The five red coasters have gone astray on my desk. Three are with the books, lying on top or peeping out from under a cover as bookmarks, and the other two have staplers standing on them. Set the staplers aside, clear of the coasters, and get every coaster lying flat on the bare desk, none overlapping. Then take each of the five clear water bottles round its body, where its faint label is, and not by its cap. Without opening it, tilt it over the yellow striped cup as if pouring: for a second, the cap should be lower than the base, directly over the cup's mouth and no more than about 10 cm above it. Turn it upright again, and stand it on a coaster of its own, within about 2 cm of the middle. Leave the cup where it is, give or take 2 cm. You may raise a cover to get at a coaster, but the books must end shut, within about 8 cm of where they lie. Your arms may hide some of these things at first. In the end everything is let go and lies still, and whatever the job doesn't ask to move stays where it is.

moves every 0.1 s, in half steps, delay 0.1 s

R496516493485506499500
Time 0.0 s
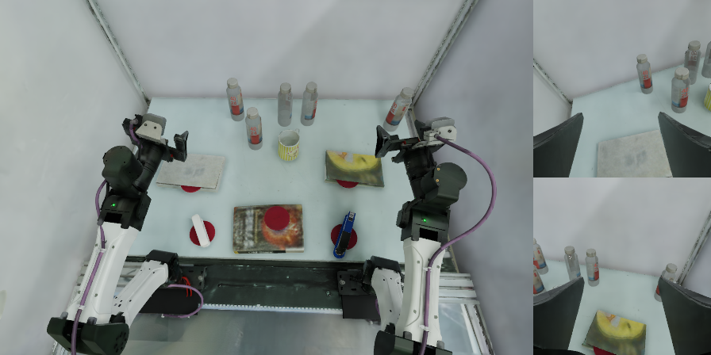C560 R574637370487480597599493512087 L432646379521495598595524481088

R494534483469512499500
R492554473457518499495
R490558463453522498495
R496566452453526498494
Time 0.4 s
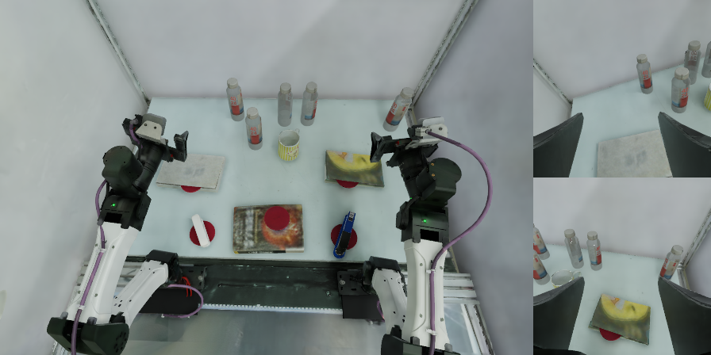C560 R571644369489495599599496511085 L432646379521495598595524481088

R501576447453528498500
R508564453462526496500
R510562453467526497500
R508558453469526501500
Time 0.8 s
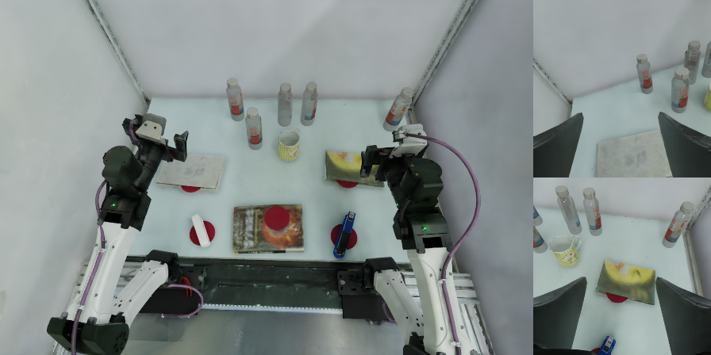C560 R567658362496522598600495505081 L432646379521495598595524481088

R501560449472526502500
R501566449472528504495
R503574448470530504495
R507582449468532505500
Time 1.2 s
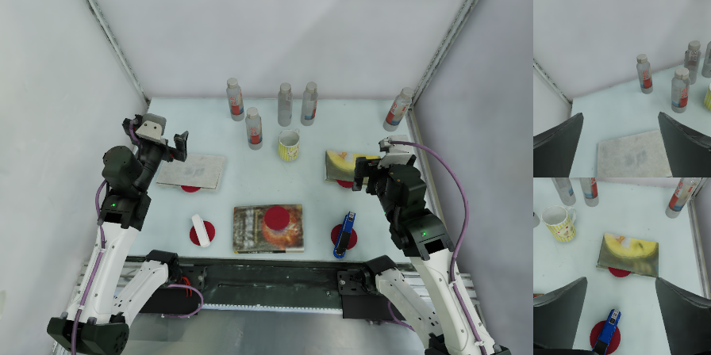C560 R563667355501536593600495501077 L432646379521495598595524481088

R514564462477528505500
R512566463477528505500
R508570463475528506500
R497580458470524504500
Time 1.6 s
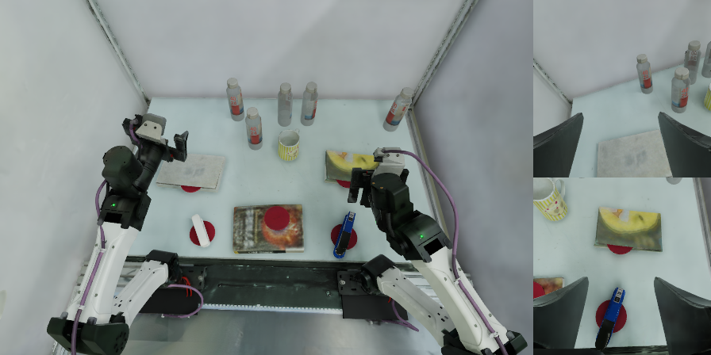C560 R562677349507547588600498493077 L432646379521495598595524481088

R496590454466526505495
R500592451464528506495
R502586453468528505500
R502582453466528505500
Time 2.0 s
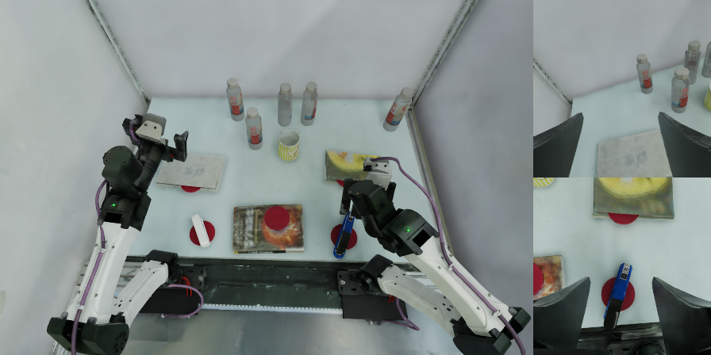C560 R559690342511563577599499487073 L432646379521495598595524481088

R502582453467528507500
R501572457471526506500
R497566458469522509500
R494556462472518510500
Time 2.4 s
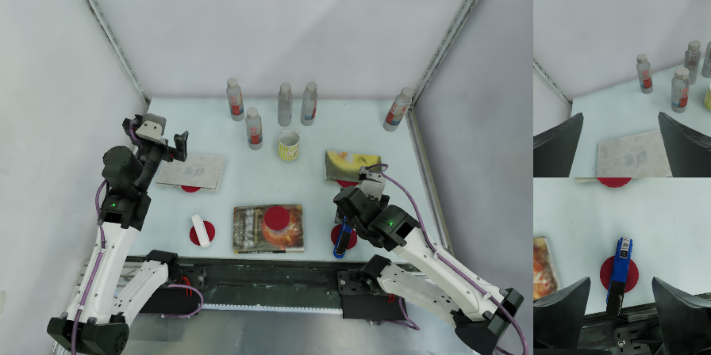C560 R558700337516574566598498478073 L432646379521495598595524481088

R495548466473516510500
R498540470477514507500
R498534474475514507500
R501528477477514507500
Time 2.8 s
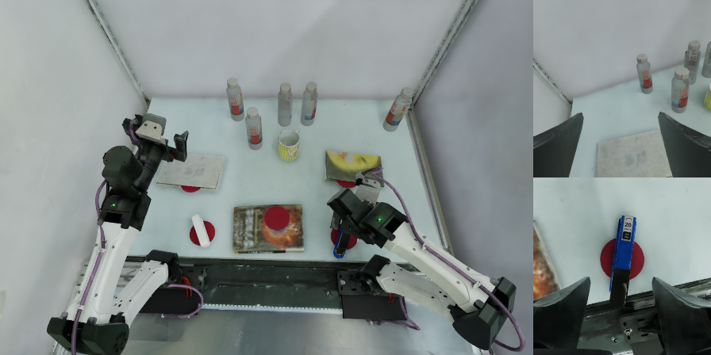C560 R556707334516582555596499474073 L432646379521495598595524481088

R504526481477514507500
R502524479477512507500
R502522479479510505500
R502520479471512508500
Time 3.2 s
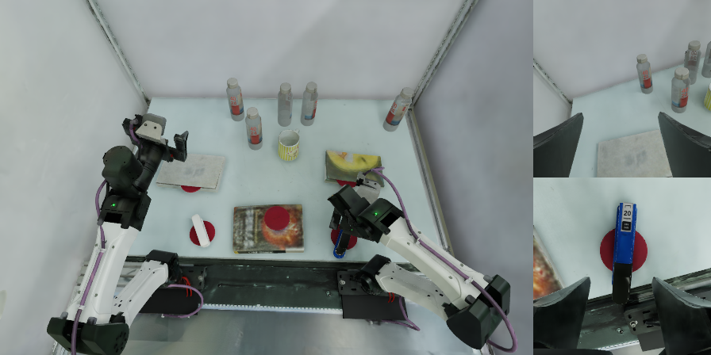C560 R555710332515588545595500468073 L432646379521495598595524481088

R502520479462516512500
R504514483467514509500
R499504486479504507500
R494490489493496506500
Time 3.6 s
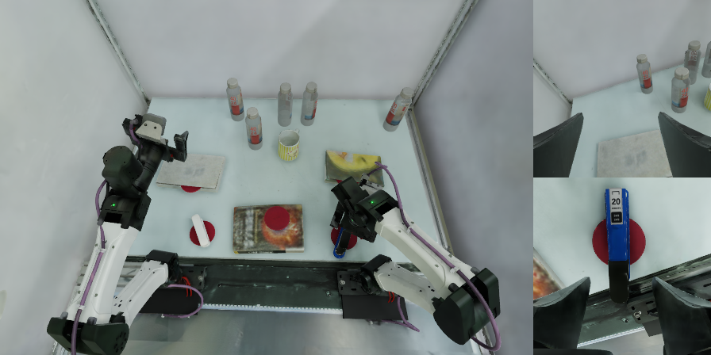C560 R556715330514595529591499459073 L432646379521495598595524481088

R496486493498496502500
R499486496
R502486498
R502486498
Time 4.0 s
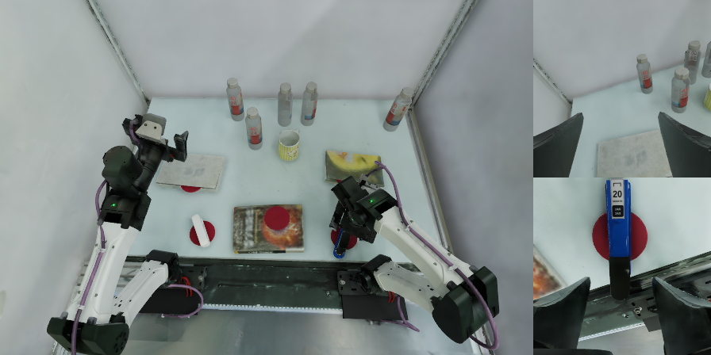C560 R556714329513595527591499460073 L432646379521495598595524481088

R500488500
R500494500
hold
hold
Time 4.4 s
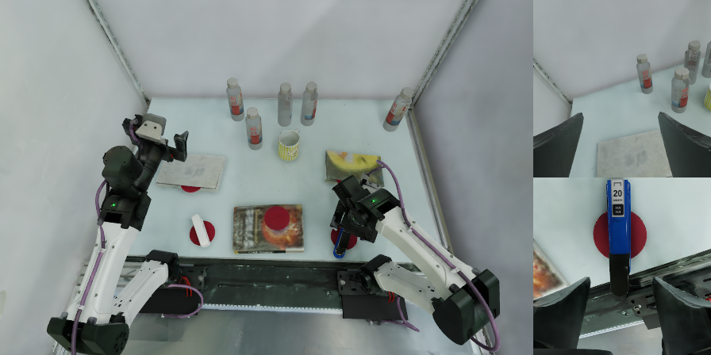C560 R556713329513595528592500460073 L432646379521495598595524481088

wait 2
R505528511500498500500
R508554519
R508558519
R510572518498498498500
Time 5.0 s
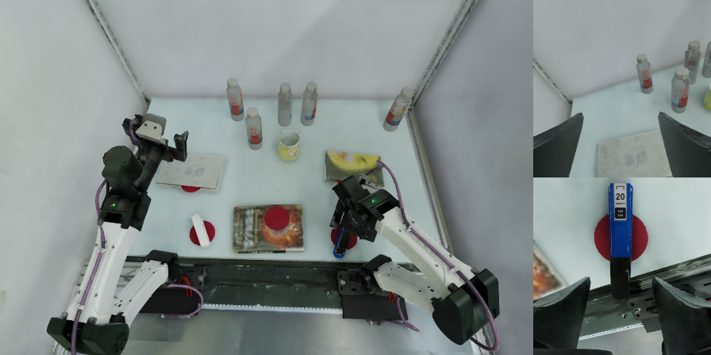C560 R556715330513595529592499462073 L432646379521495598595524481088

R505564521
R503564524
R504554520
R501548516
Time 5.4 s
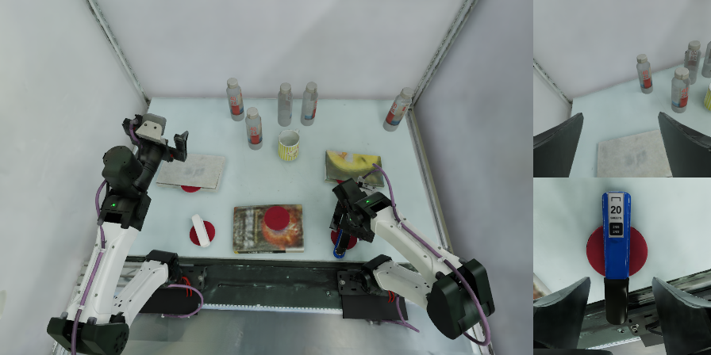C560 R557724332514595527593497463073 L432646379521495598595524481088

R501542512
R502542508
R503538503
R505538503
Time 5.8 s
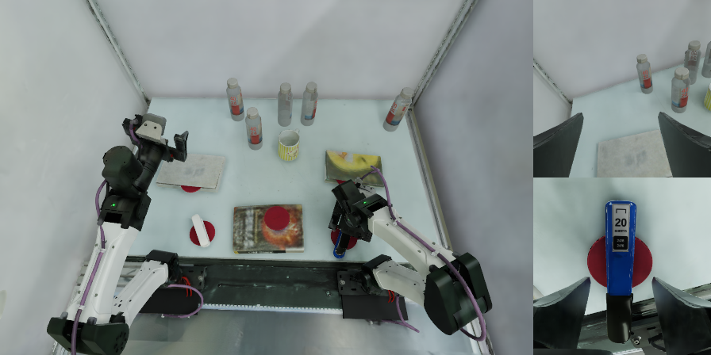C560 R557727334513595529593498464073 L432646379521495598595524481088

R505536503
R504538501
R504532499
R506526499
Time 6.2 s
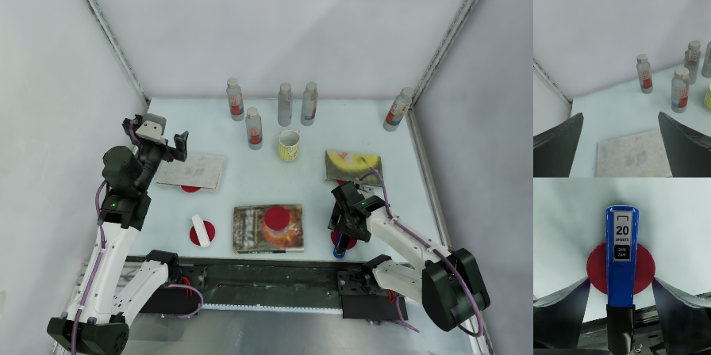C560 R557730335513595529593499464073 L432646379521495598595524481088

R505520497
R505518497
R507520492
R507520492
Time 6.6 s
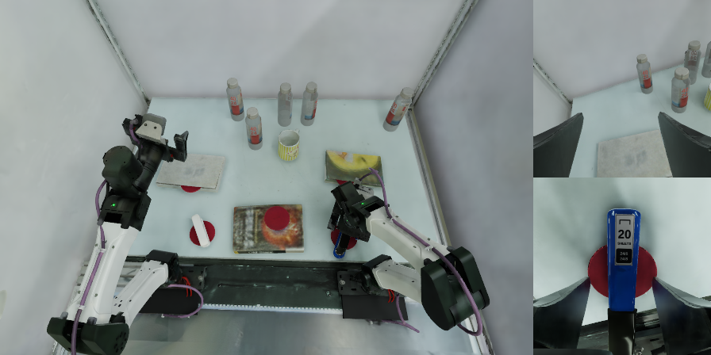C560 R557731335512595530593499464073 L432646379521495598595524481088

R507516492
R503510497
hold
hold
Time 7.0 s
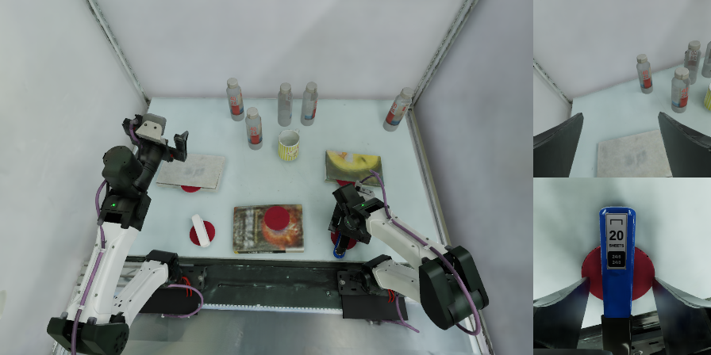C560 R558733334512595528593499462073 L432646379521495598595524481088

hold
hold
hold
R502500498500498500460
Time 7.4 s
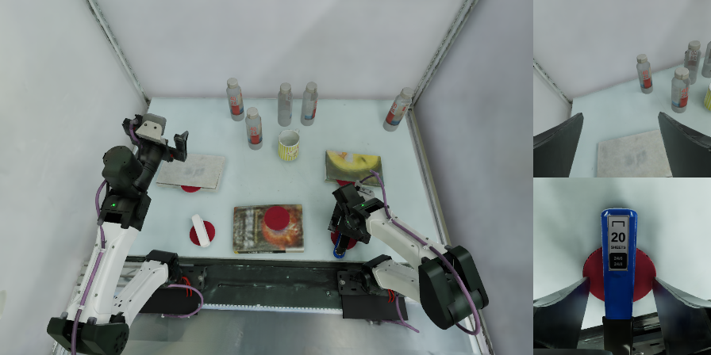C560 R558733334512595529593499463073 L432646379521495598595524481088

R500500498500498500460
R500500498500500500460
R502498498500500498476
R502498498500500498476
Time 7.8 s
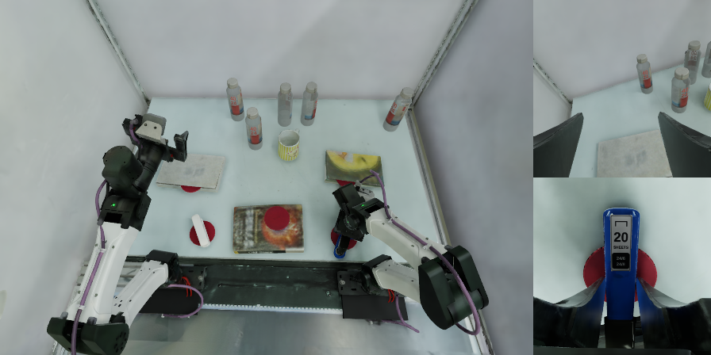C560 R558733334512595529593500463036 L432646379521495598595524481088

R502498498500500498476
R504472499
R504444499
R523416509500494498490
R539394528504486501490
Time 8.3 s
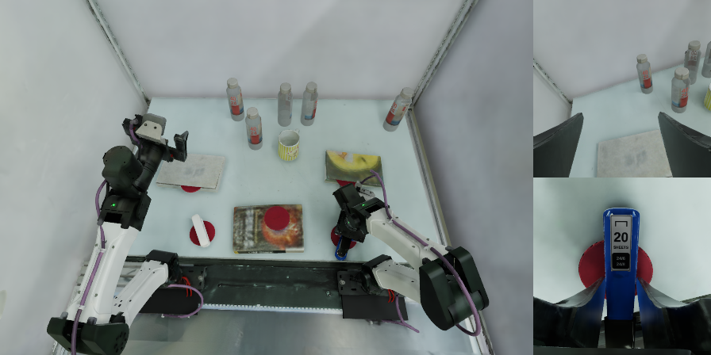C560 R559731333513596526593498463036 L432646379521495598595524481088

R561412544507482503490
R574440541504476501490
R575468533500470500490
R573482533502466500490
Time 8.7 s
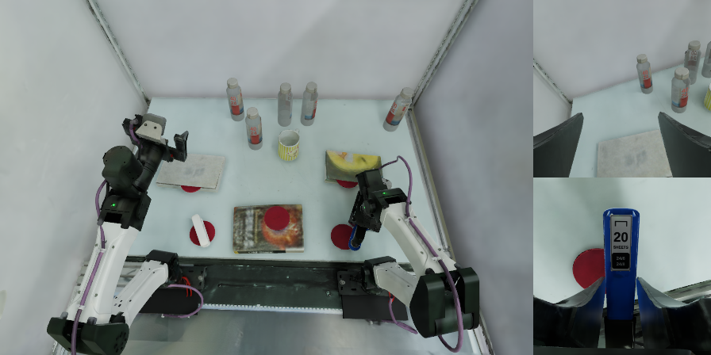C560 R571722337513596526593498463036 L432646379521495598595524481088

R571488542506462501490
R572490550511464502490
R567504553515462501490
R557512553516464501490
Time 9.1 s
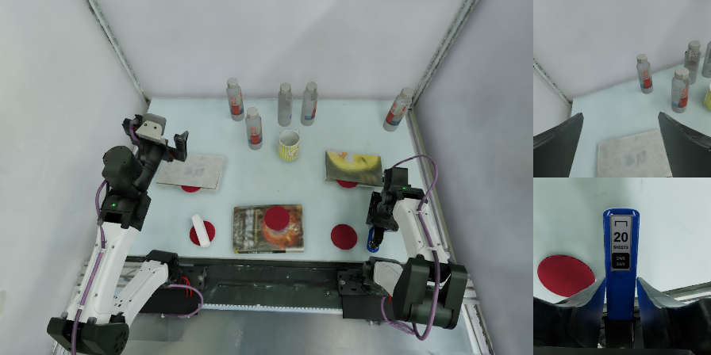C560 R583724337509597521596497472036 L432646379521495598595524481088

R546516553518466500490
R537518547518470500490
R522524536514478499490
R511524530514484499490
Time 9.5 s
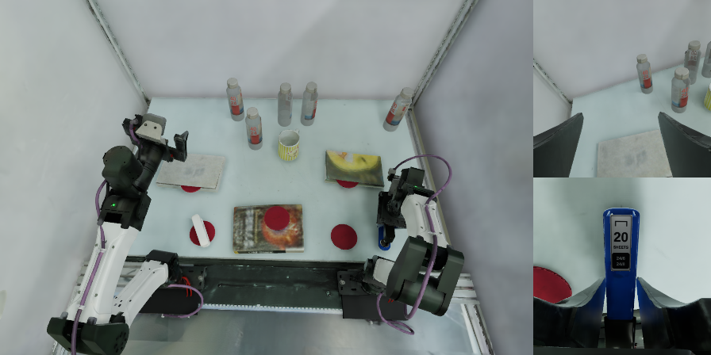C560 R589728340507597524598498482036 L432646379521495598595524481088

R502520530512488499490
R502516530513492501490
R503512532513494501490
R502512530513496501490
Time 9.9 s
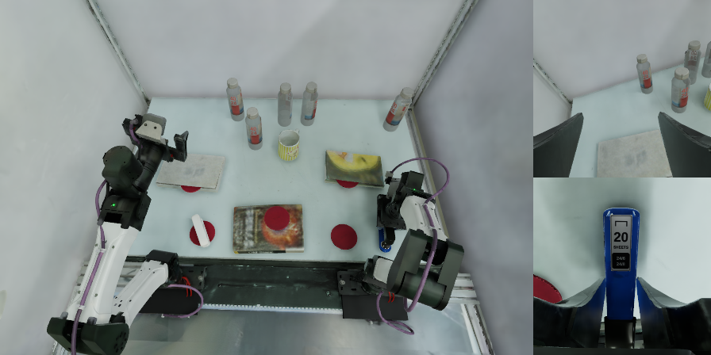C560 R590732340506597525599498487036 L432646379521495598595524481088

R502512526513498501490
R502510526513498501490
R501506524511498502490
R500502520509498502490
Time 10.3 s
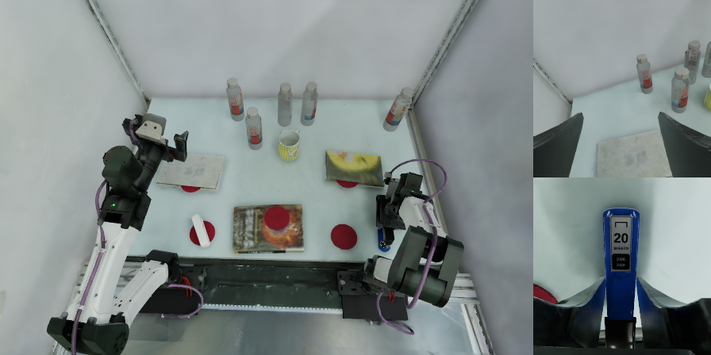C560 R590734341506596527599498487037 L432646379521495598595524481088

R499502516507498503490
R499500515507498503490
R499500515507498503490
R499500515507498503490
R499500515506498501490
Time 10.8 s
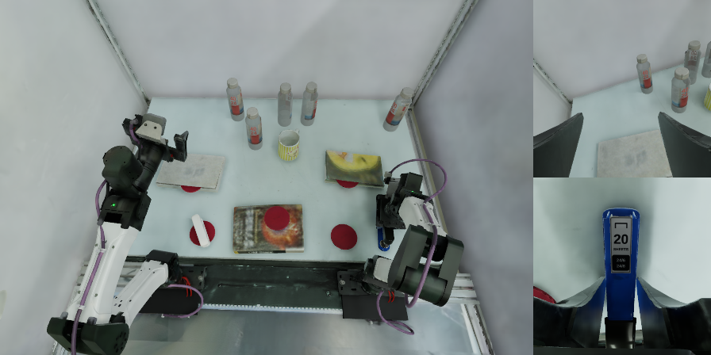C560 R590734342505596528599498488036 L432646379521495598595524481088

R499500513
R499500513
R500500510
R499500506
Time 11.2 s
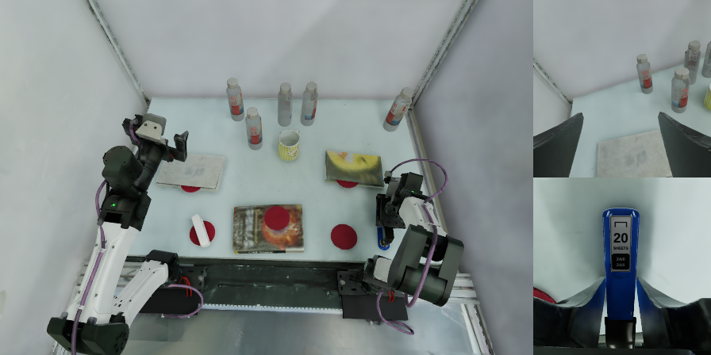C560 R590734343505595530599499488036 L432646379521495598595524481088

hold
hold
hold
hold
R502500498498502500522
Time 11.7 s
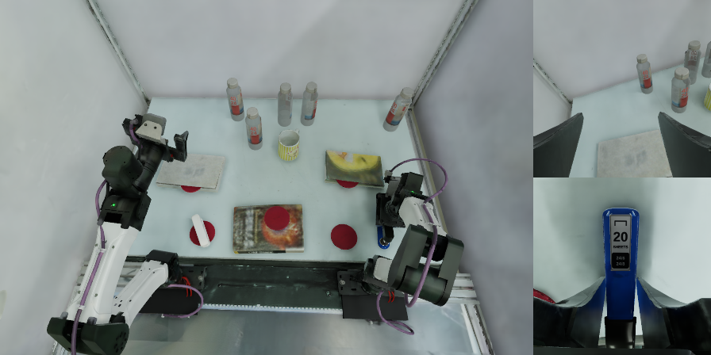C560 R590734344505595531599499488036 L432646379521495598595524481088

R502500498498502500522
R502500498498502500521
R499500494
R498498492
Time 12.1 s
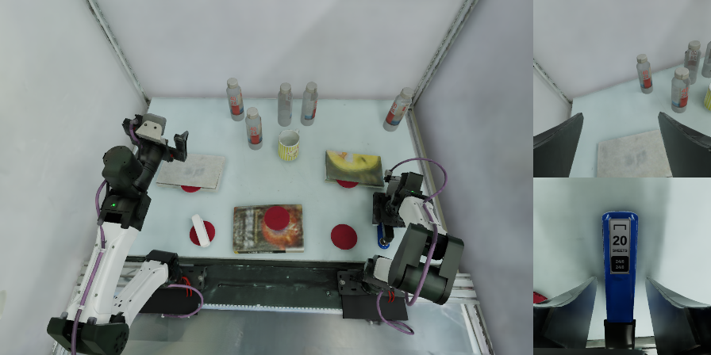C560 R590735344505595531599499488057 L432646379521495598595524481088

R499498494
R499498494
R497466488
R498434482
R496390474500500500500
R498356474505498497500
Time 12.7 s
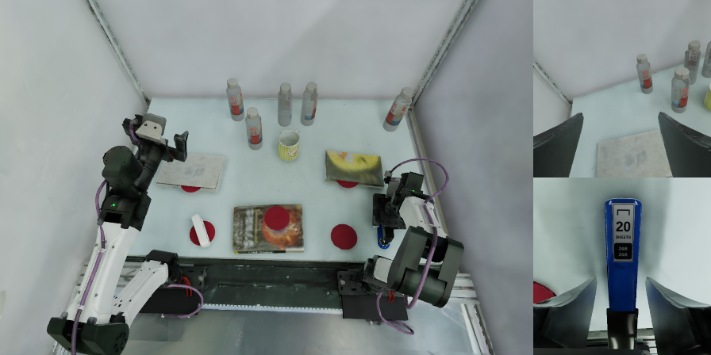C560 R590729342504595529599499488057 L432646379521495598595524481088

R494378473510486490495
R485416470509474484495
R476460475508464480492
R473474489511458475495
